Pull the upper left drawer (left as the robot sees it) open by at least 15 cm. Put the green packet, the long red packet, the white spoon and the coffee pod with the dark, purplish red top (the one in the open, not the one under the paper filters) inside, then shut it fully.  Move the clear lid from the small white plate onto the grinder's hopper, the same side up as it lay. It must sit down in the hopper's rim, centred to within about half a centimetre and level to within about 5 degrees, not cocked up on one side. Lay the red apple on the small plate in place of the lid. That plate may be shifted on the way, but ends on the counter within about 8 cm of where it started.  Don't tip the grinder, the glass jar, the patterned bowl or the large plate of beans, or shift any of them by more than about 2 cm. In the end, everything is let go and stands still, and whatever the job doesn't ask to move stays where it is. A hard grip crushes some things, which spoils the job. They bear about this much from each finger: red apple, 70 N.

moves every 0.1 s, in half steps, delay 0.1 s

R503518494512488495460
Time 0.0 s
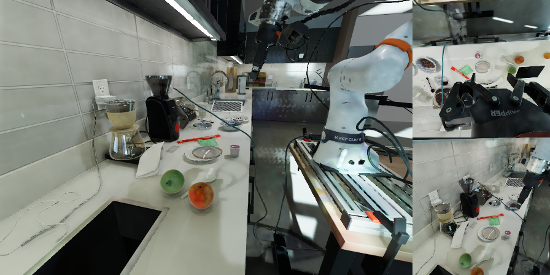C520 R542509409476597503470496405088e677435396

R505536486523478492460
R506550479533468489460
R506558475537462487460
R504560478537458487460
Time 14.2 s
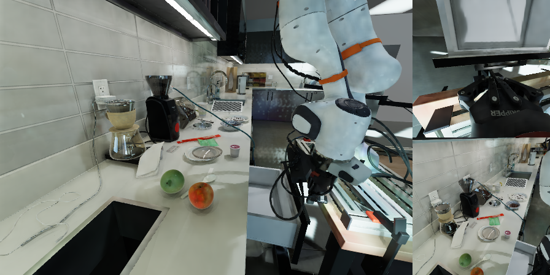C520 R590602368506597524527476593000e581437403

R487458471506492499500
R486458475508494499500
R470450475506498499514
R455442472504502502509
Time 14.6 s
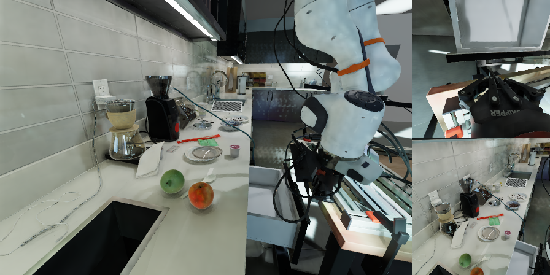C520 R590595363509596528527471592007e590431401

R435438472502508504519
R421436471503512506509
R413434474501512506523
R413432474500514504513
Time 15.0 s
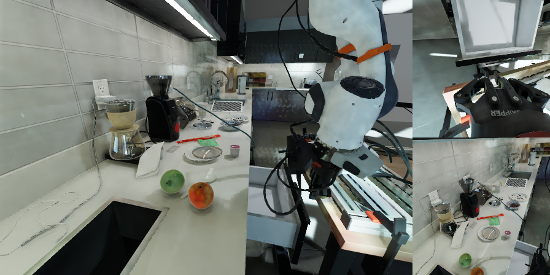C520 R583588361511595529534470589022e599427400

R414430480499516506523
R414430484499516506513
R413428492499518508522e528490544
R413426496499518508513e497500579
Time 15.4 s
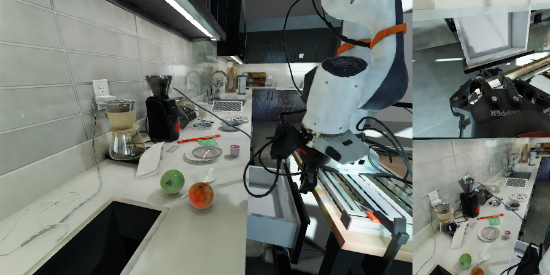C520 R572578362511595530545468583049e607423402

R417420490493522507522
R416414480489526507514
R415408474487528507522
R415406474485528509515
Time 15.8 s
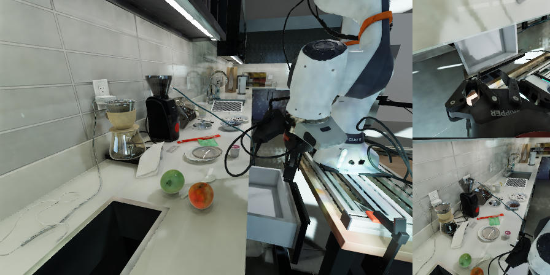C520 R564571365513595530554468578067e608423409

R414404478487528511522
R412404482487528511515
R430422480489520511511
R446442479491512509505
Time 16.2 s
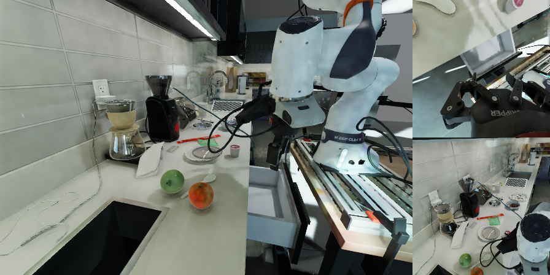C520 R555561366515596525565472570088e608424419

R462460477493506509500
R470468479495502509500
R470470479495500509500
R468470481495500509500
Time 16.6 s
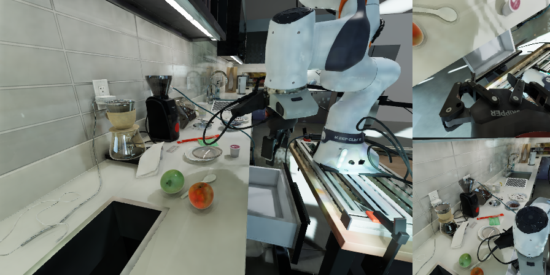C520 R554560365514596524566472570088e607425422

R472474484495502507500
R481482490
R491490495
hold
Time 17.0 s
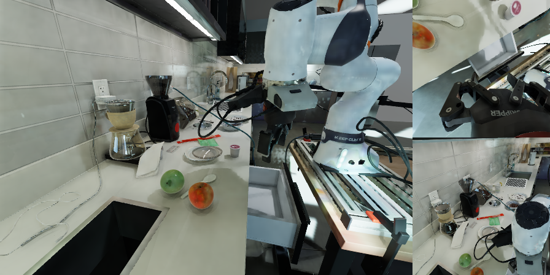C520 R550556363512597522568476570088e607425424

hold
hold
R502504502
R502504502
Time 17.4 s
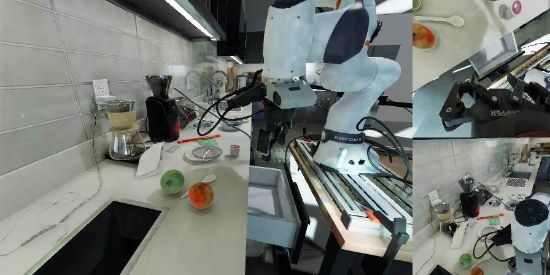C520 R551556363512597522567476570088e607426425

R502504502
R502504502
R500504502
hold
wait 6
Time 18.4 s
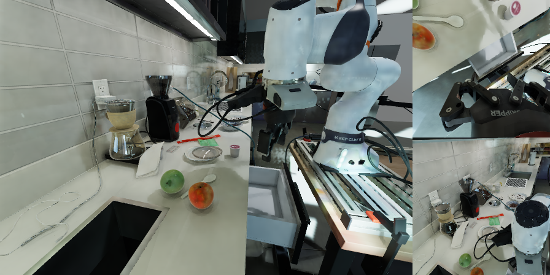C520 R551557363512597523567476570088e607425424

R500500496
R500500496
Re498500498
R496502498500504500500e498500498
R494504501500510500500e496500498
R490506505500516502500e494502497
R485508509502524504500e492502497
R479510512503530506500e487502495
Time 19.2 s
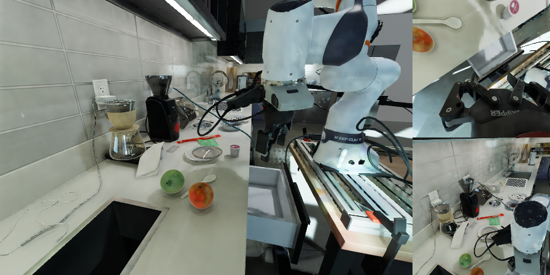C520 R550558365513597522573476564088e607426424

R475512516505538506500e485504493
R470514521507542507500e483504492
R466514525509548509500e483504490
R463516530509552511500e483504490
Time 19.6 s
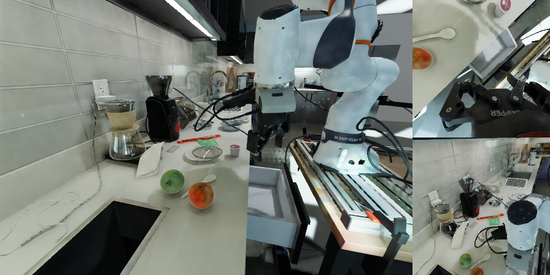C520 R547559367514597522585477548088e605426424

R461518534511558513500e483504490
R460518540513562513500e483504488
R458520544513566515500e481504488
R454520548516570517500e483504486
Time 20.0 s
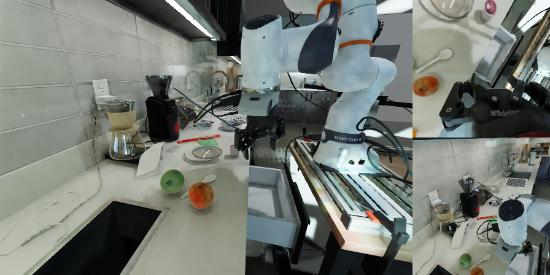C520 R542562373516596521596480518088e603427423

R453520555518572516500e483504486
R453520559518576518500e482504484
R452518565520578520500e484502483
R452516569520580522500e486502481
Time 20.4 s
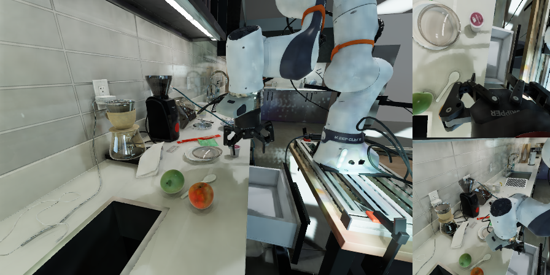C520 R535565381516596522597489478088e600428422

R453516575522582522500e488502481
R453514579522584524500e488502481
R456510584524586524500e490500481
R456508588524586526500e492500481
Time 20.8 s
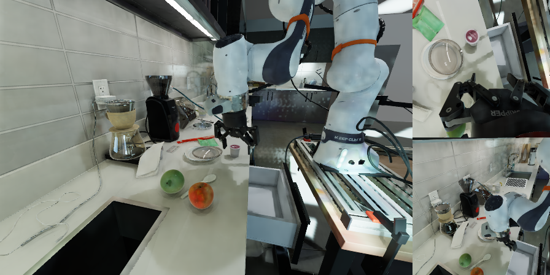C520 R527567392515596524578503438088e598428421

R458504590524586526500e492500481
R461500594525586528500e494498480
R463498596525586528500e496498482
R465494598525586530500e498498482
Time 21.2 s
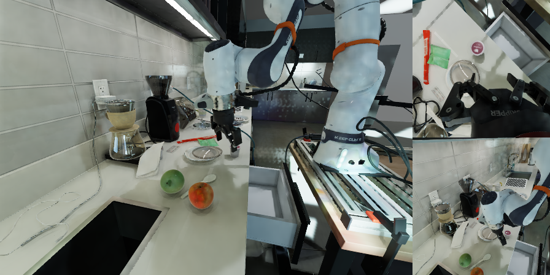C520 R520567405513595527542519411088e597428419

R469492599525586530500e499498484
R471490599523584530500e499498486
R475486599521582530500e501498488
R479484598521580530500e501498490
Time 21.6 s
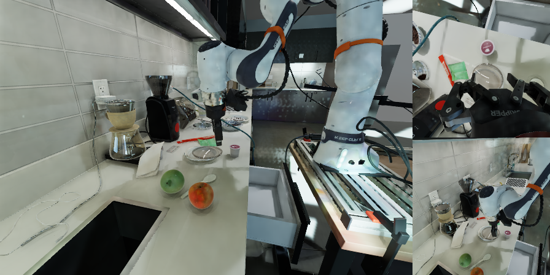C520 R512565419510595531495532405088e597428418

R483484598521578530500e501498490
R487482596519576528500e501498492
R490482591517572529500e501498492
R494482587517570527500e501498494
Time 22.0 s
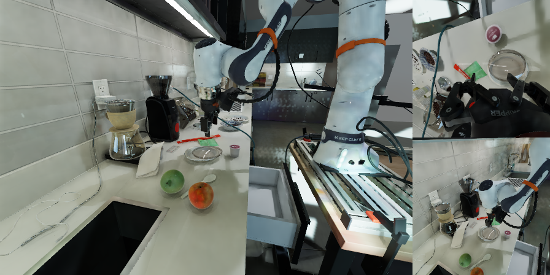C520 R506560434506593535453534419088e598428417

R498482585517566527500e502498496
R501484580514562525500e502498496
R505486576512556523500e502498498
R509488572512552521500e502500498
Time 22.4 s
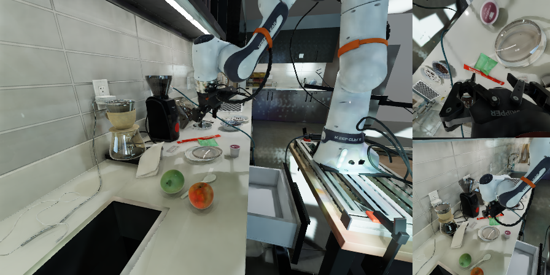C520 R503555446503592539424528441088e599427416

R510490565510548519500e502500500
R514494559510544517500e500500500
R515496551509538513500e498500500
R516500545507532509500e498500500
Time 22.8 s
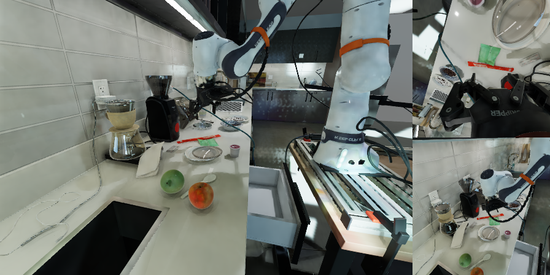C520 R500550454501591542410519462088e600427416

R517504537507526507500e496502500
R521510530504520504500e496502500
R524516522504514500500e496502500
R525520514504508496500e494502503
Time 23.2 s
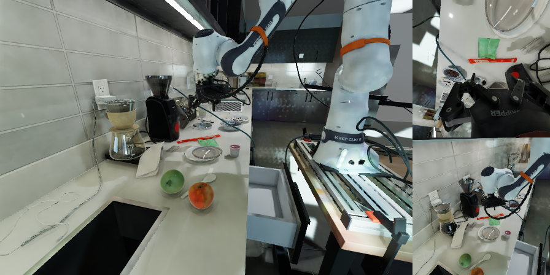C520 R499548459499590544405513472088e600426415

R525522510501506494500
R525522508501504492500
R525522508501502492500
R527524508501502492500
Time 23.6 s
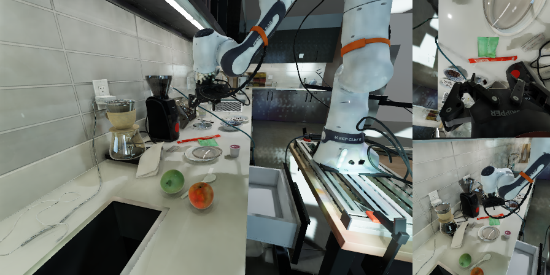C520 R499547459499590544404512474088e600426415

R527524508501502492500
R523520506501502492500
R514514505
R504508502
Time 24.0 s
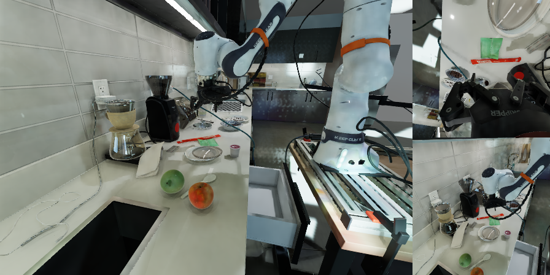C520 R503550460503590544405515474088e600427416

hold
hold
R496498500
R496496500
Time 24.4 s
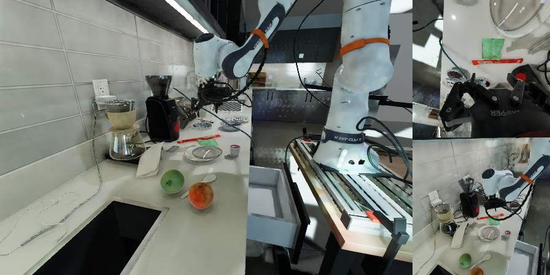C520 R503551460503589545405516475088e599427416

R496496500
R496496500
R496498500
hold
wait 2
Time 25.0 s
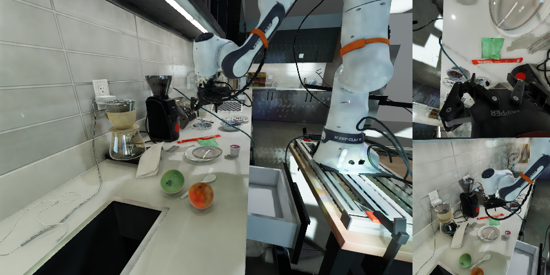C520 R503550460503589545405516475088e599427416

R500526498
R500552500
R500574500
R498588498
R494592497
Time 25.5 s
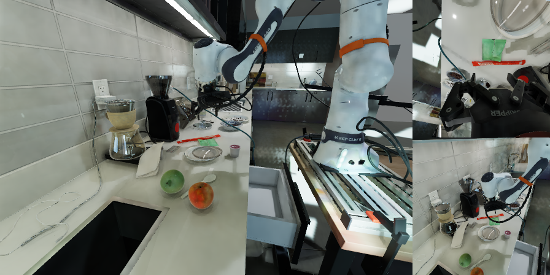C520 R504558460505589546405518475088e595429418

R492592497
R490584497
R490572497
R488560497496498504500
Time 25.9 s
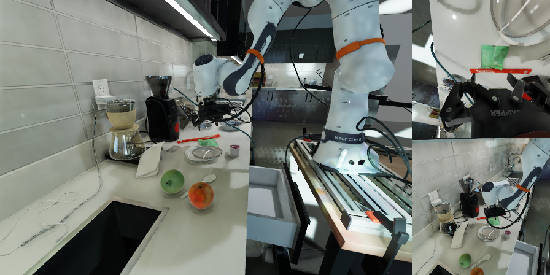C520 R504570460505589546405518475088e589433421

R488540497497498506500
R488532497499498506500
R490526497
R492526497
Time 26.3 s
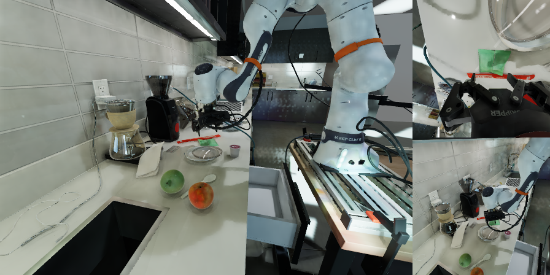C520 R504576460505588546405518475088e584436422

R491526495
R494526497
R494524497496500504500
R494524497496500504500
